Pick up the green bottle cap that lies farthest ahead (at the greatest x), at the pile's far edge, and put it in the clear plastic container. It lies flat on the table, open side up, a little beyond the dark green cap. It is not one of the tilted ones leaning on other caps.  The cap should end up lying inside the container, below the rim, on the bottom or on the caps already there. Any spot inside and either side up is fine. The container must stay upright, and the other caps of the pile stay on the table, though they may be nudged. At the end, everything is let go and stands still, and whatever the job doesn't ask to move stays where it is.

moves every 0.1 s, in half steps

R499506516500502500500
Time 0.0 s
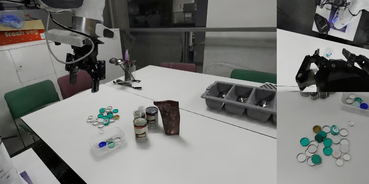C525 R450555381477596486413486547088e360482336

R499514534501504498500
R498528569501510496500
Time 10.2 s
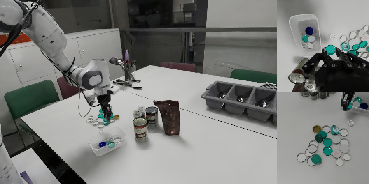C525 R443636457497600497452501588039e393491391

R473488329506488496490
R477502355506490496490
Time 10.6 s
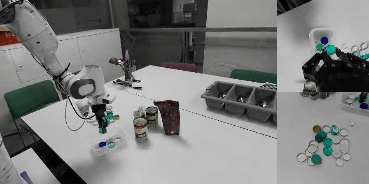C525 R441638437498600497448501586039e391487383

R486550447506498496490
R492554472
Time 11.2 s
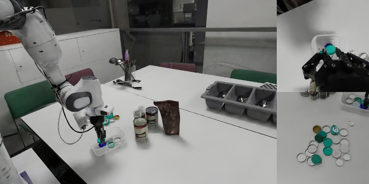C525 R439649431498600498448500585039e395490388

R508530503
R511518506
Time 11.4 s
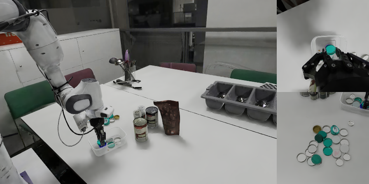C525 R438651431498600498448501585039e396491389

R511510506
R510504508503500497514
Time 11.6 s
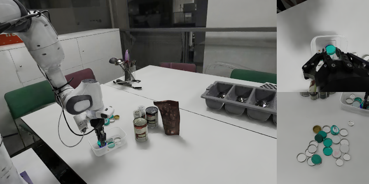C525 R439652431498600498448501585039e397492390

R508502507503500497512
R509502505503500497512
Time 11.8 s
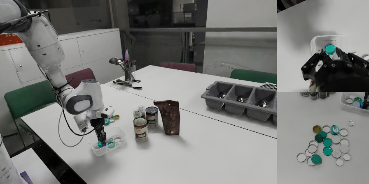C525 R439652431498600498448500585048e397492390

R509502505503500497506
R508488503
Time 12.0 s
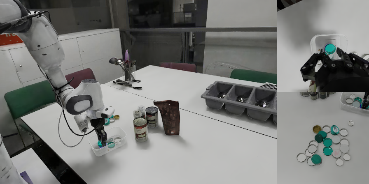C525 R439652432499600499448500585051e397492390

R504474501
R502440501
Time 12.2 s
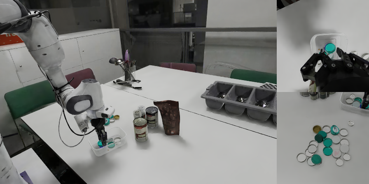C525 R440651432499600500448500585051e397491389

R500406500
R497376495498500499515
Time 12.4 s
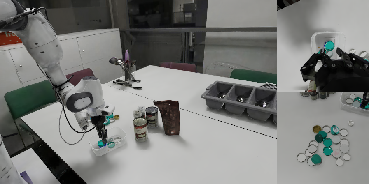C525 R441647433499600500448499585053e394489386

R494356492498498499515
R489370488498500499534
